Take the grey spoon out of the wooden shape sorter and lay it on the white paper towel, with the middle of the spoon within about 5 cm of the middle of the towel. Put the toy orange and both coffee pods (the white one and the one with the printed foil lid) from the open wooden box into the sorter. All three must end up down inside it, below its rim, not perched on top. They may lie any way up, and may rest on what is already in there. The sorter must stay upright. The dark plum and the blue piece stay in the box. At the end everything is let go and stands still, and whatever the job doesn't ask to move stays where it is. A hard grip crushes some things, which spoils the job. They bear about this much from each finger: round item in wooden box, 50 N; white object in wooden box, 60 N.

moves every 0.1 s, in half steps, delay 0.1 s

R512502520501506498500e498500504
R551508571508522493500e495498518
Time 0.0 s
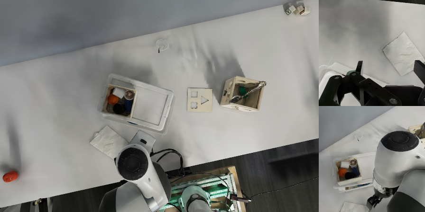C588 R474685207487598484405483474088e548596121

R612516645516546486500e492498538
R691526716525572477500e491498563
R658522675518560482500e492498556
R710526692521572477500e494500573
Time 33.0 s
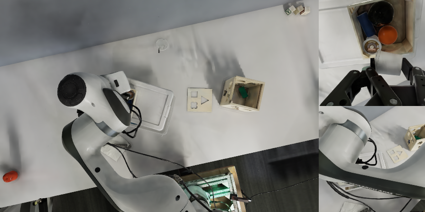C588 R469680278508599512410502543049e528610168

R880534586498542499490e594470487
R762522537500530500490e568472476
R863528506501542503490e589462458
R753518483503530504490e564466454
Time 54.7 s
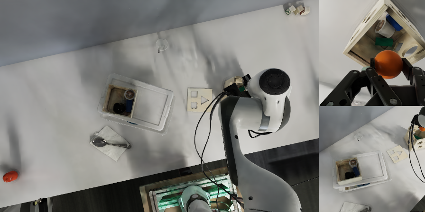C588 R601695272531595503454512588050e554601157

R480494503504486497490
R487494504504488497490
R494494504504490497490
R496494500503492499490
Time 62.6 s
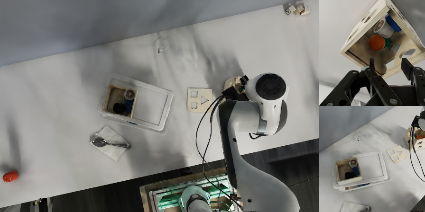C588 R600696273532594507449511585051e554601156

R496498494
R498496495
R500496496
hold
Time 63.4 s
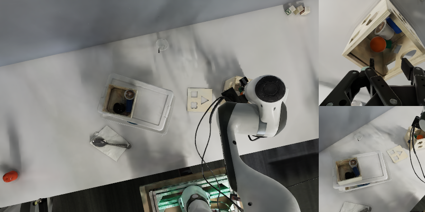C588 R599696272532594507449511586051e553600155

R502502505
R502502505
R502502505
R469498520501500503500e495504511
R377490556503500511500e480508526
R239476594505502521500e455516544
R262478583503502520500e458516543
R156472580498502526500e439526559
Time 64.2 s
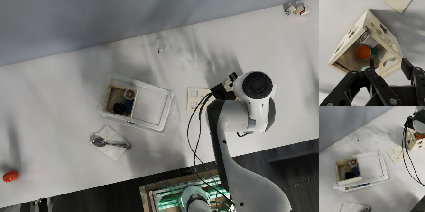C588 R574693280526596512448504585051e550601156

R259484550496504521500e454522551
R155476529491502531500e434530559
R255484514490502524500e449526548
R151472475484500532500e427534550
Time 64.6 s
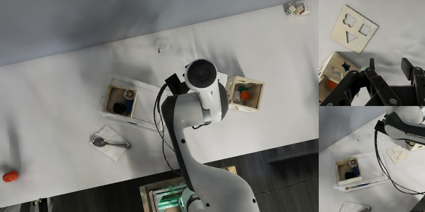C588 R528689285513598512447497585051e542603160

R250480476484500523500e445528542
R183470435478498529500e430534541
R281480449481500520500e449528534
R261476423477498522500e442530531
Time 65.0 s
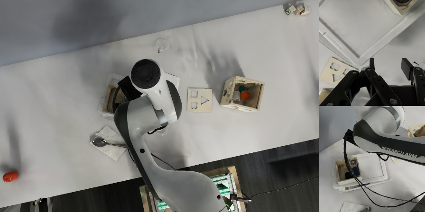C588 R485685276500600506446495584051e534605163

R306480428479498519500e450528528
R366486450482500513500e462524526
R427494476487500507500
R473500495489502503500
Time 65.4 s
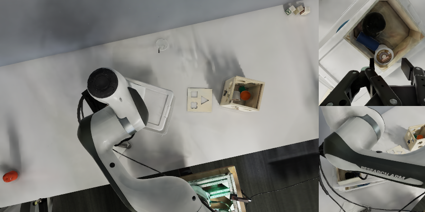C588 R462682267494600501445496583051e529607164

R489504503489502503500
R490504502491502504500
R489504499492500503500
R489502499495500502500
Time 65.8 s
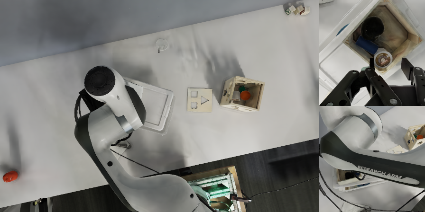C588 R461682268493600499446497584051e529608166

R494502499
R496500500
hold
hold
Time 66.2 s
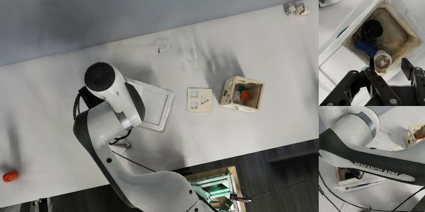C588 R461683268493600497446498584051e528609167

hold
hold
hold
hold
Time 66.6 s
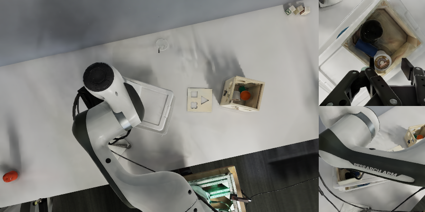C588 R460683268493600497446498584051e528609167

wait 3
R501524498
R500550496
R497570496
R496580500
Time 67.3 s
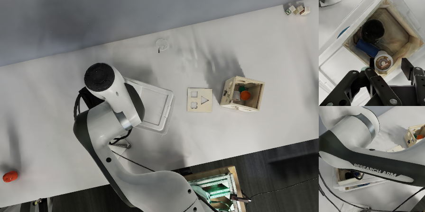C588 R461686267493600496446499584051e527609167

R495564502
R495554502
R495544502
R495540502
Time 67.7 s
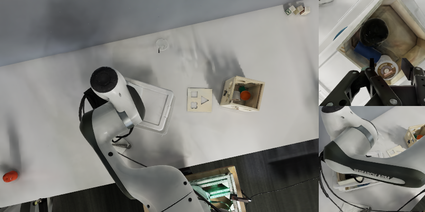C588 R460695267494600496446500584051e527610168

R495530502
R497526505
R501524507
R503524511
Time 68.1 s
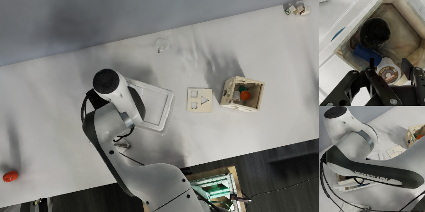C588 R460698267494600496446500584051e527610169

R504520509
R505516512
R509512513
R509510513
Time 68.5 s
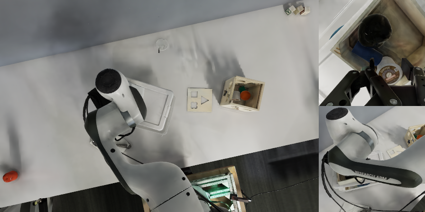C588 R462700268494600496446500584051e527610169

R506510510
R503508508
R499508506
R497508505
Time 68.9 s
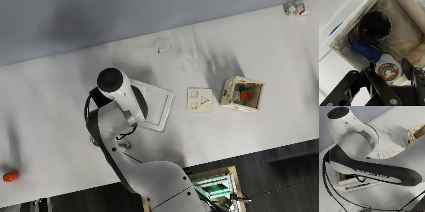C588 R463700268494600496445500584051e527610169

R497508505
R498508504
R499506502
hold
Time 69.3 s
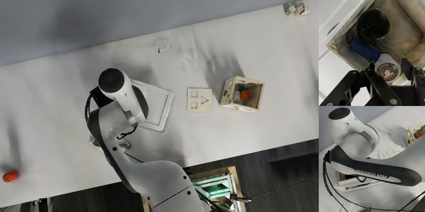C588 R463701269493600497446499584051e527610169

hold
R496498498
hold
hold
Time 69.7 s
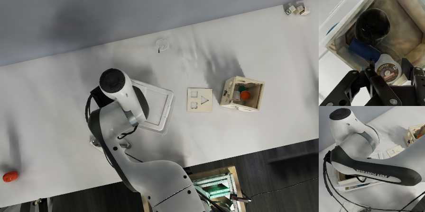C588 R462702269493600497446498584051e527610169

hold
hold
hold
R503498499500500500460
R501498498500500500460
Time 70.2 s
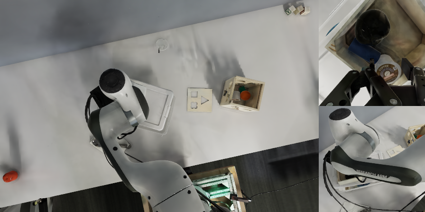C588 R462702269493600497446498584050e527610169

R501498498500500500460
R501498498500500500460
R501498498500500500460
R501498498500500500460
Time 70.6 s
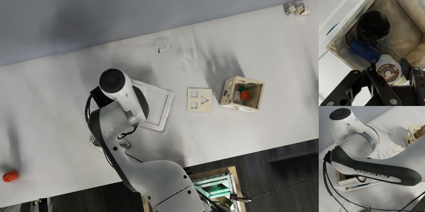C588 R462701269493600498446498584048e527610169

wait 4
R499482497
R497464496
R497448496
R496436494
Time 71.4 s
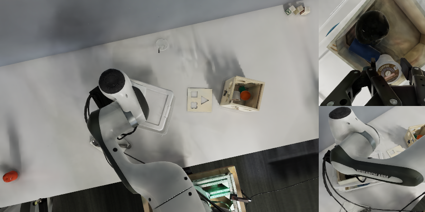C588 R462698269492600499445497584048e528610168

R496418494
R496404495
R495398497
R494396499
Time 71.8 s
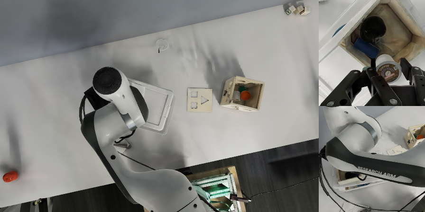C588 R462686268492600499444496583048e529608166

R493428501
R495462502495504497490
R495490502495504497490
R495504504495504497490
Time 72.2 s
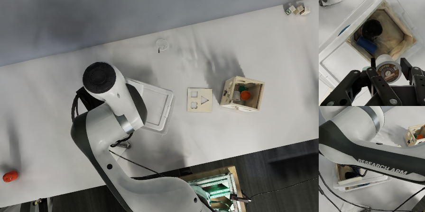C588 R462676267491600499444496583048e529607165

R495506504495504497490
R495506506495504497490
R494504508496504498490
R494502508
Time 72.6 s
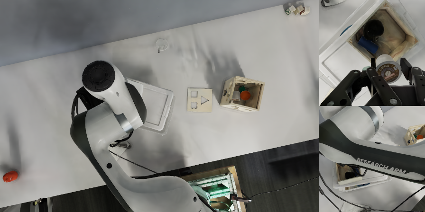C588 R462677267492600497444498583048e529608166

R495500506
hold
hold
hold
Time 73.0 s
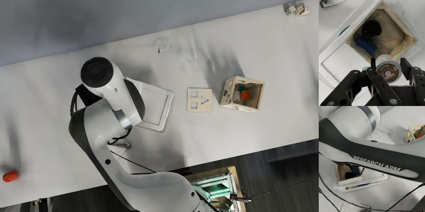C588 R461677268492600497445499584048e528609168

R502500496
R502500496
R504500497
R504500497
R504500497
R504500497
R504500497
R518502505e506496496
R556508522e513496500
R615514547499500497490e528496507
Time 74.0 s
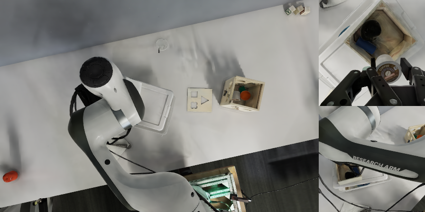C588 R462677269493600497446499584048e529609168

R684522571496498498490e545496514
R750530582496496500490e561496517
R697522558495496502490e550496512
R724526549495494504490e558494509
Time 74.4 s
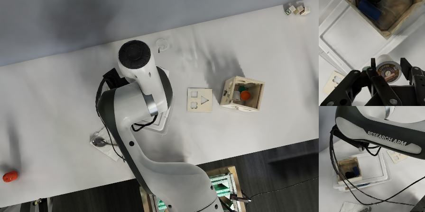C588 R493680282495600496449501586048e534609171

R753526532495492504490e564494506
R807532519495492504490e575492502
R736522504495492504490e559492499
R751522484495494509490e564492494
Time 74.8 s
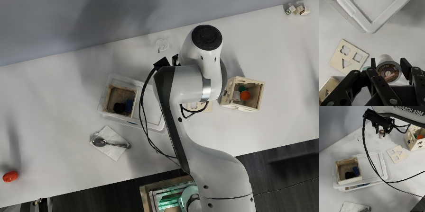C588 R535684288494600493449503586048e544609173

R751520462495492509490e564492488
R772520441497492510490e569490484
R699514449500492509490e552490482
R684514439502494510490e549490478
